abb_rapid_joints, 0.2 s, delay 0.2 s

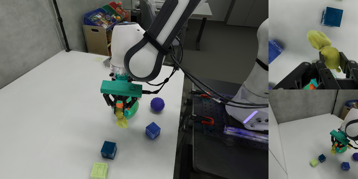R joints 17 22 1 -131 22 158 75, 525 187 195, 7 18 -98, 97 23 11, 32. Camera 347 554 663, 22 -73 -65, -96 -29 0
MoveAbsJ [17.2,21.7,1.4,-131.1,21.7,158.0,75.5], vmax, fine, tool0;
g_MoveTo 31.6;

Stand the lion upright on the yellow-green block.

MoveAbsJ [22.8,28.3,5.0,-122.6,8.1,162.0,58.9], vmax, fine, tool0;
g_MoveTo 0.0;
